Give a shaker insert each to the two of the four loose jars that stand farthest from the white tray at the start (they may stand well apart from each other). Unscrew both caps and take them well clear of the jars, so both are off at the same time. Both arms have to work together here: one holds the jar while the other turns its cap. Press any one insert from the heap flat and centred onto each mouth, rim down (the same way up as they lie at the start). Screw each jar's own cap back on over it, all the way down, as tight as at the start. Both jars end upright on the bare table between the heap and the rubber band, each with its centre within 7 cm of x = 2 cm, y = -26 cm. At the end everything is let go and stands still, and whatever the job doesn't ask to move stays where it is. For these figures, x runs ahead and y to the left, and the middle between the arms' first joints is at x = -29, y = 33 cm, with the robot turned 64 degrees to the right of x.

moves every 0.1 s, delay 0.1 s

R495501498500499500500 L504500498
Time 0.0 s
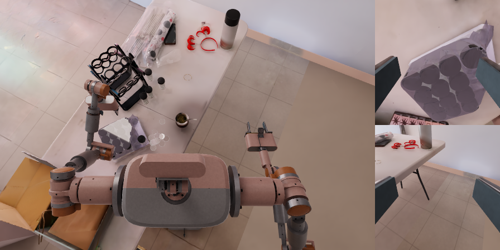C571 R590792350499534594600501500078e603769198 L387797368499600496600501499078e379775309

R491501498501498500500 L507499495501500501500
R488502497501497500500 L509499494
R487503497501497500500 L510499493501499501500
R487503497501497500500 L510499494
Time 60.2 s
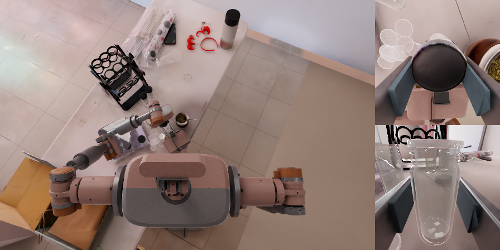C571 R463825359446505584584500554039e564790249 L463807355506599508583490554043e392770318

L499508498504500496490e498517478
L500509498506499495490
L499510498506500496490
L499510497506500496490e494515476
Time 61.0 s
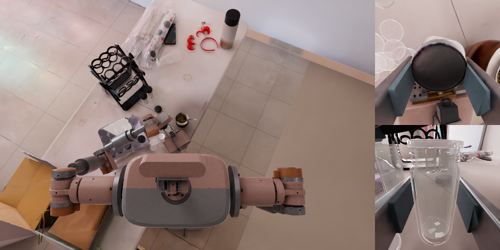C571 R463825359446505584584500554039e564790249 L463813354515597520582477552043e388780304

L501503502e510505492
L503501504e513505492
L504501504
L503501504
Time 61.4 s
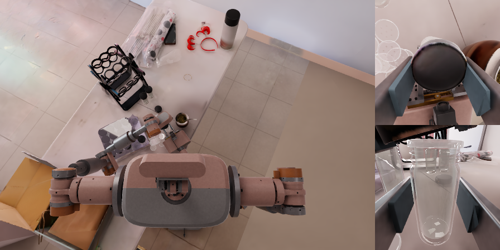C571 R463825359446505584584500554039e564790249 L464815355515597520582476552043e391781302

L503501504499500500490
L503501504
L502501504
L501502502495500504490e516496507
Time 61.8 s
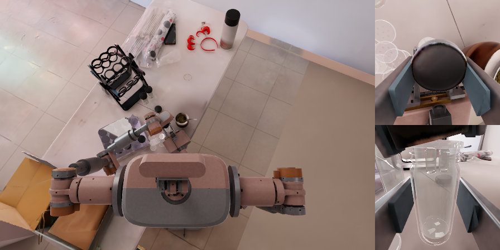C571 R463825359446505584584500554039e564790249 L465815356515597519582477553043e394780304

L500503500490500507490e523491515
L501501501492499506490
L500500501495500504490
L499502500495500503490
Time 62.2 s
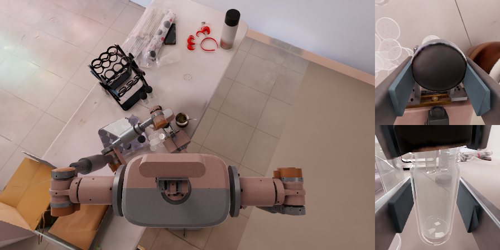C571 R463825359446505584584500554039e564790249 L465816356507599508583490554043e399777308

L499502499495500503490
L499502499495500504490e503491513
L499502499495500504490e502490514
L499501500497500503490
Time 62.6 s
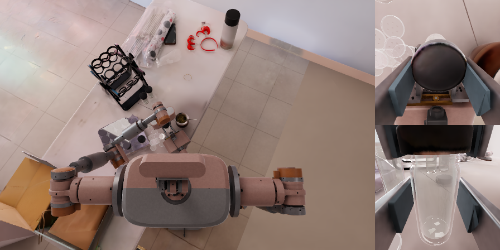C571 R463825359446505584584500554039e564790249 L465817356503600502584496555043e401775311

L499501500
L499502500
L499502499
L499502499e494498504
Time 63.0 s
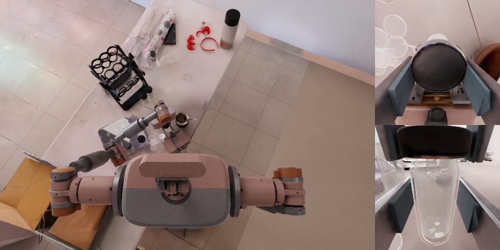C571 R463825359446505584584500554039e564790249 L465817356501600500584499555043e401774313

L500502500e494497504
L499503500
L499502499500523500490
L500501499500546500490
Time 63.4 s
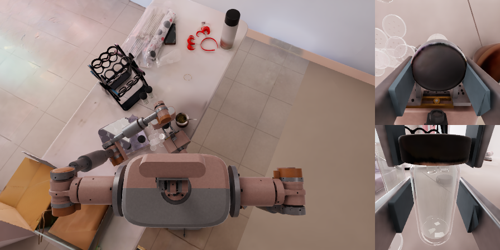C571 R463825359446505584584500554039e564790249 L465818356501600500588499548043e399773315

L498500500500551501490
L498500501500551501490
L499500501500550500490e493492509
L499500500500549500490e497497504
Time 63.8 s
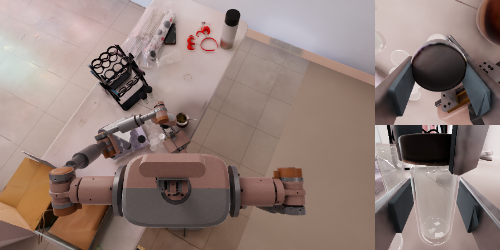C571 R463825359446505584584500554039e564790249 L464818356501600500593499463043e392766323

L500501499500535500490
L500500500500523500490
L500500500500516500490e506506494
L500501500500511500490e510512488
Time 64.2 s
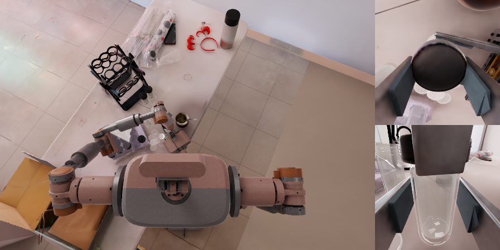C571 R463825359446504584584500554039e564790249 L464818356500600501569500428043e391765324

L502501498499508500490
L501500499499509500490
L500500500500500500490
L500500500500500500490
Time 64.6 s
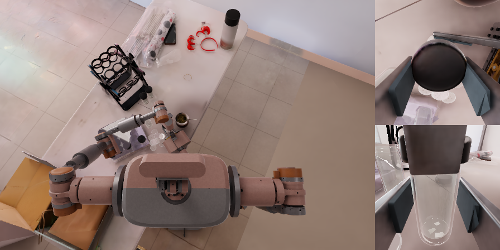C571 R463825359447505584585500553039e564790249 L464818356501600500567500425043e393767322

hold
hold
hold
L500500499500501500514
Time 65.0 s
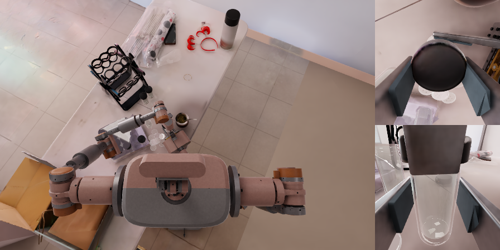C571 R463825359447505584584500553039e564790249 L464818356501600500567500425043e393767322

L500500500500501500514
L500500500500500500509
hold
hold
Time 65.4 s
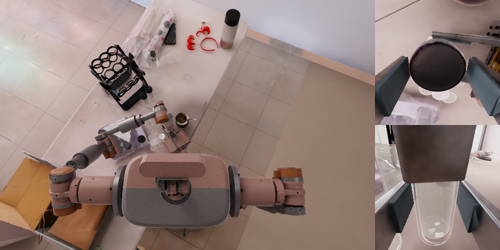C571 R463825359447505584584500553039e564790249 L464818356501600500565500424058e392767322

hold
L501500501505500494500
L502500502510500488500
L501500500512500487500e477527463
